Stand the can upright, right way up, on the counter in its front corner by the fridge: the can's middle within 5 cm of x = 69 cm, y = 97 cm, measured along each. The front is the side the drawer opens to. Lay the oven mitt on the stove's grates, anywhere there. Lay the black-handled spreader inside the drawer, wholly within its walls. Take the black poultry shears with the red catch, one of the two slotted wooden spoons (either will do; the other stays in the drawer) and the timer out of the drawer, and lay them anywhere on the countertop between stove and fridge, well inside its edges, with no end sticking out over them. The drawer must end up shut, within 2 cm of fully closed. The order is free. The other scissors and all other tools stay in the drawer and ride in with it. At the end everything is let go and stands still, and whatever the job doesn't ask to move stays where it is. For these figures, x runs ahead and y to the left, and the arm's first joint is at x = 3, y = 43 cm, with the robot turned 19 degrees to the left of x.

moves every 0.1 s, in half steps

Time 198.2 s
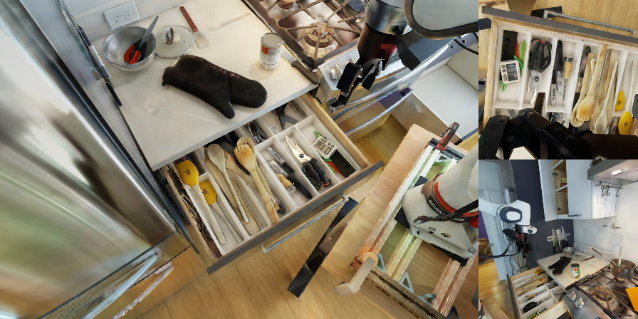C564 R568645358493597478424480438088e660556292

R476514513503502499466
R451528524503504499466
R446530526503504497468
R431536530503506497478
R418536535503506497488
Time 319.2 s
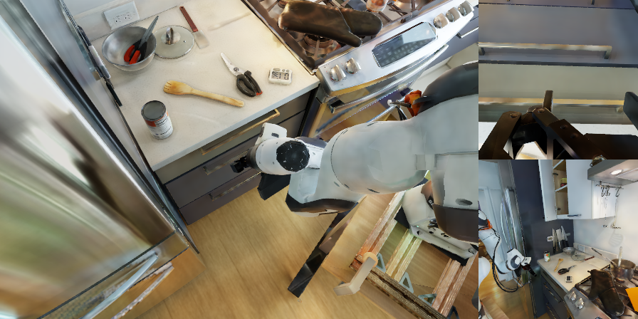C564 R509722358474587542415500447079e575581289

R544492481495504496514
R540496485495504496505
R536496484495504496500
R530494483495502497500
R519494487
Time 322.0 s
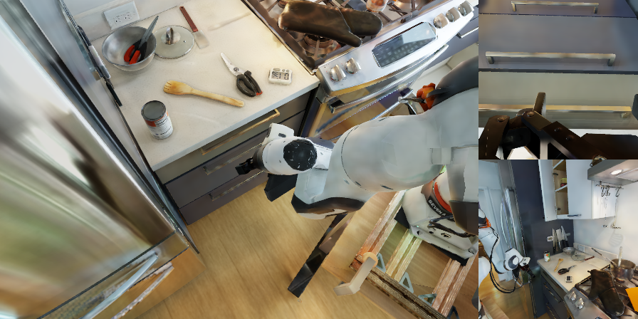C564 R514721356476588540414500448088e578578290

hold
hold
hold
hold
hold
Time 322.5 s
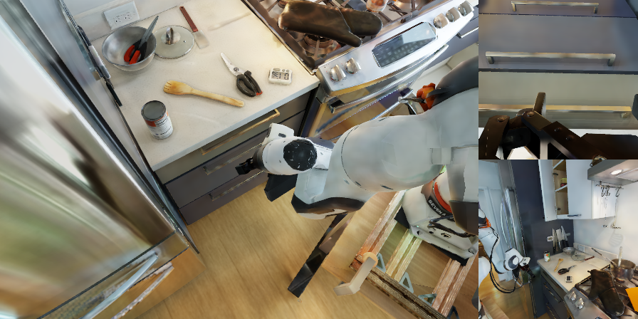C564 R514721356476588540414500448088e578578290

hold
hold
hold
hold
hold
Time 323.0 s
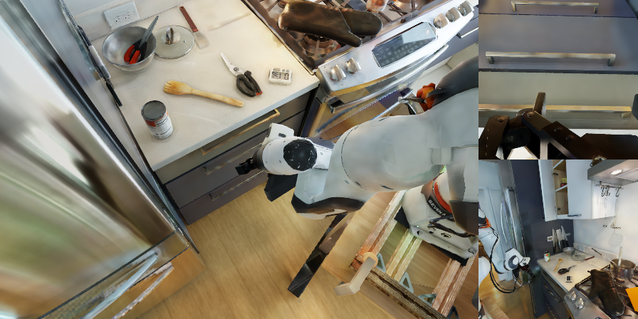C564 R514721356476588540414500448088e578578290

done
